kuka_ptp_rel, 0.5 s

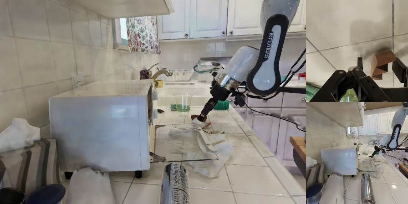R joints -54 27 11 -146 -38 205 1, 474 -255 18, 54 -6 -84, 13 99 1, 52. Camera 406 591 278, 33 -92 -22, -94 -33 -3

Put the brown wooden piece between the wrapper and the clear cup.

PTP_REL {A1 -6.67, A2 -13.81, A3 4.27, A4 -8.53, A5 -3.72, A6 0.95, A7 8.96}
GRIP(52.5)
